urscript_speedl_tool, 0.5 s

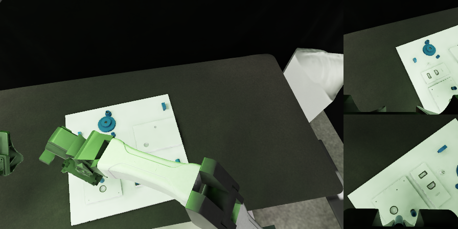R -211 725 227, -39 90 17, 39 -1 92, 13. L -407 619 240, 13 72 68, 99 -2 -16, 51. Camera 827, 0 86 51, 100 0 0

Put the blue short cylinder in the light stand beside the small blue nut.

speedl(in_tool([-0.013, -0.010, 0.038, 0.01, -0.02, -0.03]), a=5) # right
rq_move(255) # right
speedl(in_tool([0.000, 0.000, 0.000, 0.00, 0.00, 0.00]), a=5) # left
rq_move(81) # left
